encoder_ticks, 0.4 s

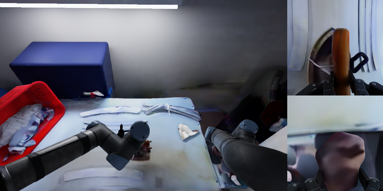R joints -116 -98 -130 -42 90 -113, 320 -615 43, 0 0 -100, 100 -6 0, 72. L joints -130 -87 -120 -52 105 -130, 317 -46 193, 30 7 -95, 95 -1 30, 32. Camera -86 -64 998, 69 -3 -72, -3 -100 2
727,934,568,1572,3071,765,72,566,1060,684,1451,3238,573,32

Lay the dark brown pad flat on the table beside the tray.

917,996,497,1580,3070,955,60,566,1060,684,1451,3238,573,0
